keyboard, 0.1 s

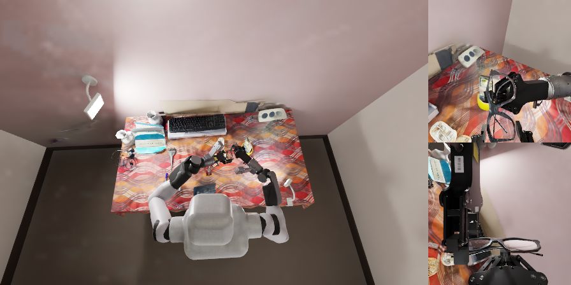R 112 1044 395, -68 1 74, 41 -82 39, 0. L 81 1070 342, 76 55 36, 51 -15 -85, 55. Camera 1300, -1 93 38, 100 1 0

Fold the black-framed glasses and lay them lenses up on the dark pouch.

L> x15
